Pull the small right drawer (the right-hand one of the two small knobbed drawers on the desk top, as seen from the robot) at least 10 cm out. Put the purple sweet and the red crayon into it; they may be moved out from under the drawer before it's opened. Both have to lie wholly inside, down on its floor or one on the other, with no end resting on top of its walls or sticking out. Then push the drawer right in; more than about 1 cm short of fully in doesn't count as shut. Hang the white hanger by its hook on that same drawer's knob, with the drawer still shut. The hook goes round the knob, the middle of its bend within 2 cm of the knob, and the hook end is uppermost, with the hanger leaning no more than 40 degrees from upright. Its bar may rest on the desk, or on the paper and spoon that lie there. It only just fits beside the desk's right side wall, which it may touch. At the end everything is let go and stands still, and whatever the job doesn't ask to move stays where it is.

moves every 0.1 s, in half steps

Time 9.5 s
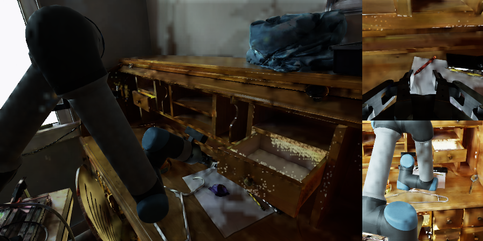C523 R527614405567561542553500415036

R523520514
R543538524
R555550530498502500500
R549546529
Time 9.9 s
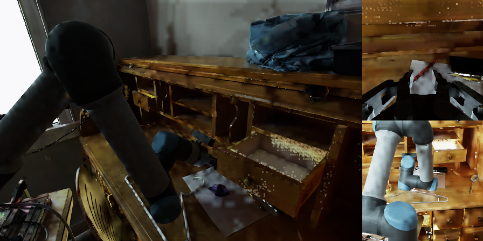C523 R535621410567561542553500415036

R535534522
R519522513
R518518511
R509510506
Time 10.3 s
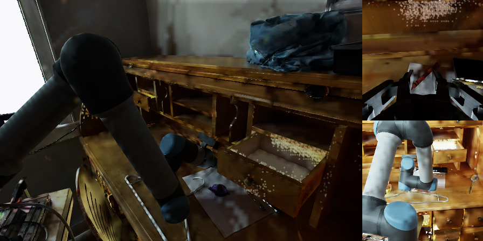C523 R539624412567561541553500415036

R505506503
hold
hold
R500502500500500500464
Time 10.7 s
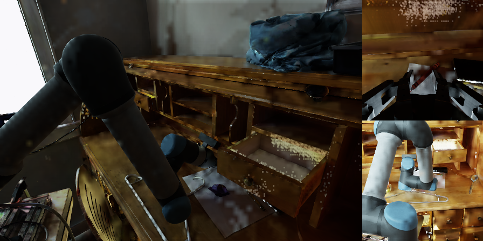C523 R540625412567562541553500415035

R500502502500500500464
R500500502500500500465
R500500500500500500481
R500500498500500502494
